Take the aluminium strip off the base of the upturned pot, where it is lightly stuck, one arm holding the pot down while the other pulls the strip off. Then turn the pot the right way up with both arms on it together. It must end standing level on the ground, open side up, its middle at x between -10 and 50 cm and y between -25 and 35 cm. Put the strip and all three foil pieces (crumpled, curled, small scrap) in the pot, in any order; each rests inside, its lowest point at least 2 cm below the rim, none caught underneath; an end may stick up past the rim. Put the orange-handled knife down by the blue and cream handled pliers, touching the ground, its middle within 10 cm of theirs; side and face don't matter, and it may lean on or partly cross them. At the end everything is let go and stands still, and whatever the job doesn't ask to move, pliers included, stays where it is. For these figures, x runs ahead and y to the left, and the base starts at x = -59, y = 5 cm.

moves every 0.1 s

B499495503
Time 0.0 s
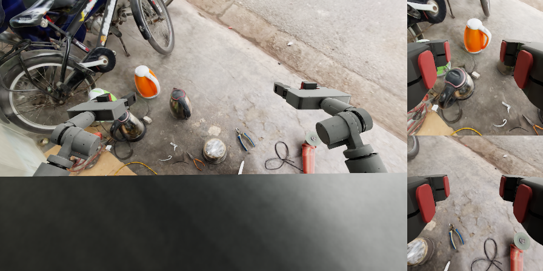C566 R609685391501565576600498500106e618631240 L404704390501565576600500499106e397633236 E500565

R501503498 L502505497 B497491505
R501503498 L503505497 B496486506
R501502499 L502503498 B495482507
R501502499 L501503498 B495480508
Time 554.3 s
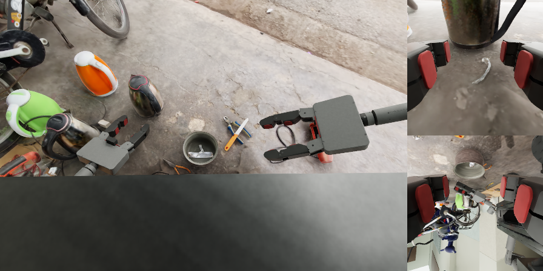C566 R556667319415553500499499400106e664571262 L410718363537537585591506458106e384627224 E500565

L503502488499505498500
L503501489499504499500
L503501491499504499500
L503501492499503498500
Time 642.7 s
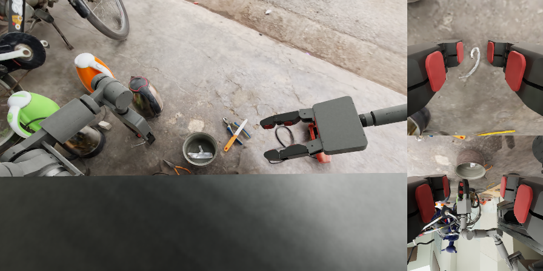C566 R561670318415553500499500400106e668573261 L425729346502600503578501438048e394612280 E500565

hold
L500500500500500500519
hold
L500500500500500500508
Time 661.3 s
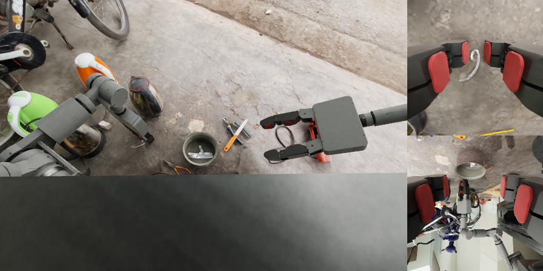C566 R561670318415553500499500400106e668573261 L425730345506600502578497438040e392612280 E500565

L498501497
L498501496
L498501497499500500506
L499500498
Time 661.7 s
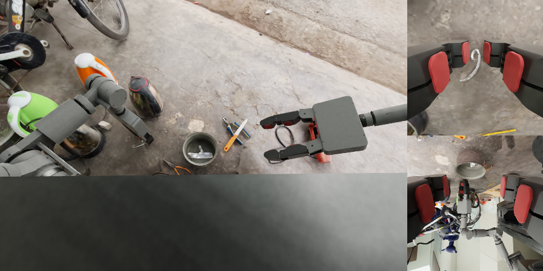C566 R561670318415553500499500400106e668573261 L425730345506600502577497437039e391612280 E500565

hold
L499501499500500501505
L499501499
hold
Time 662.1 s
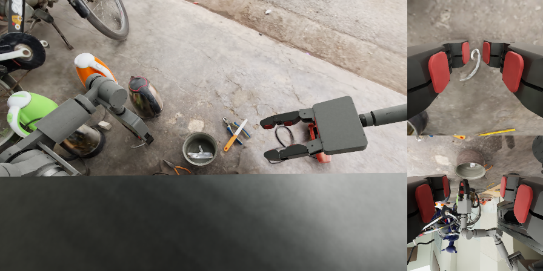C566 R561670318415553500499500400106e668573261 L425730345506600502578497437038e392612280 E500565

L499501498500500500506
hold
hold
hold
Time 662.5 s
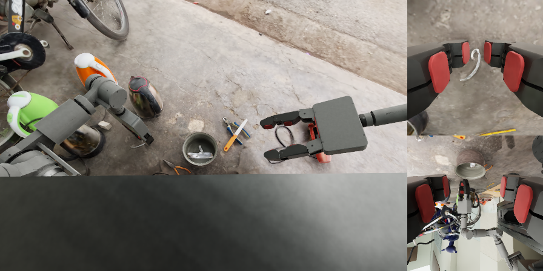C566 R561670318415553500499500400106e668573261 L425730345506600502578497437040e391612279 E500565

hold
hold
hold
hold
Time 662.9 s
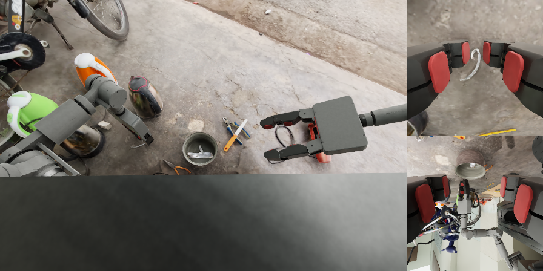C566 R561670318415553500499500400106e668573261 L425730345506600502578497437040e391612279 E500565

hold
hold
hold
hold
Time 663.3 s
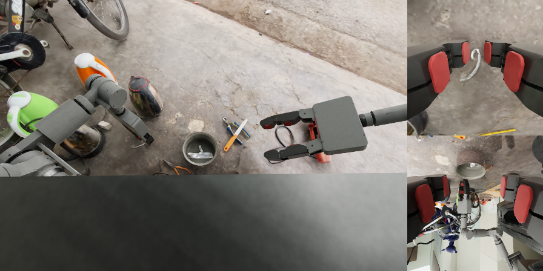C566 R561670318415553500499500400106e668573261 L425730345506600502578497437040e391612279 E500565

hold
hold
hold
hold
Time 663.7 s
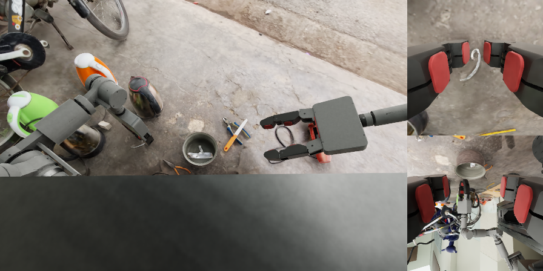C566 R561670318415553500499500400106e668573261 L425730345506600502578497437039e391612279 E500565

hold
hold
hold
hold
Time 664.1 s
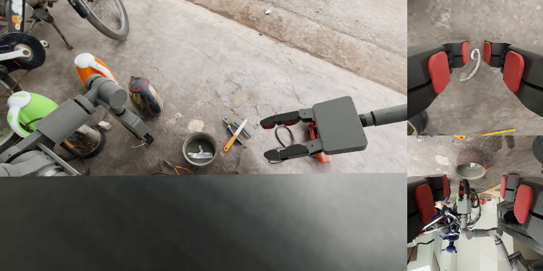C566 R561670318415553500499500400106e668573261 L425730345506600502578497437040e391612279 E500565

hold
hold
hold
hold
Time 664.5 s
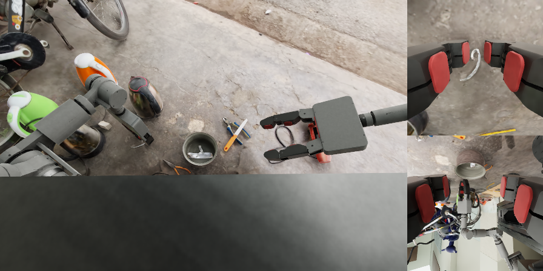C566 R561670318415553500499500400106e668573261 L425730345506600502578497437040e391612279 E500565

hold
hold
hold
hold
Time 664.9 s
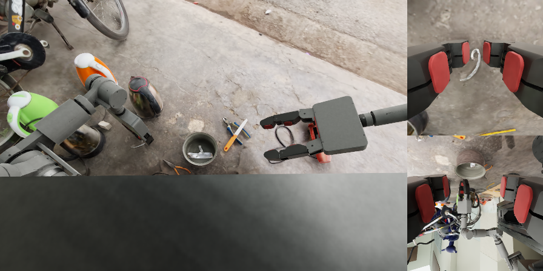C566 R561670318415553500499500400106e668573261 L425730345506600502578497437040e391612279 E500565

hold
hold
hold
hold
